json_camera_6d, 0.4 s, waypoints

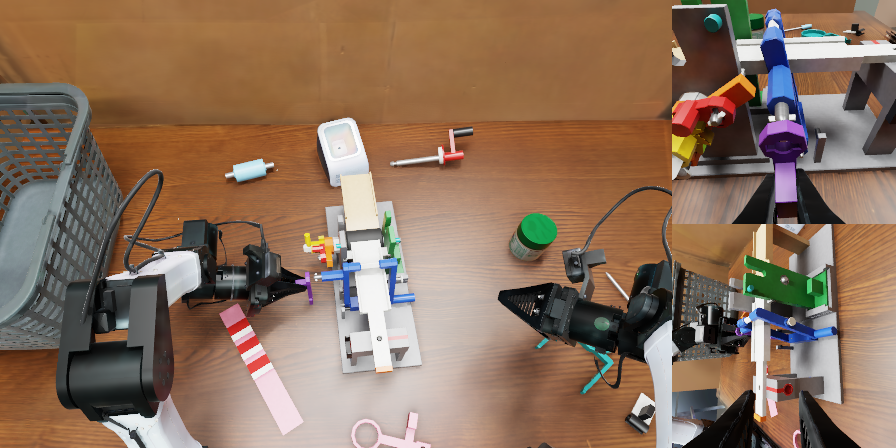R 259 114 694, -75 -18 63, 54 37 75, 27. L -66 106 818, 95 6 29, 10 86 -50, 11. Camera 866, -1 -48 -88
{"right": {"position": [0.259, 0.114, 0.694], "rotation": [0.369, -0.911, 0.184, 0.545, 0.372, 0.751], "gripper": 0.027}, "left": {"position": [-0.066, 0.106, 0.818], "rotation": [0.280, -0.508, -0.814, 0.099, 0.859, -0.502], "gripper": 0.011}}

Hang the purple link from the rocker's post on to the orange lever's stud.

{"right": {"position": [0.259, 0.114, 0.694], "rotation": [0.368, -0.912, 0.183, 0.545, 0.371, 0.752], "gripper": 0.027}, "left": {"position": [-0.054, 0.106, 0.818], "rotation": [0.281, -0.510, -0.813, 0.092, 0.857, -0.506], "gripper": 0.000}}
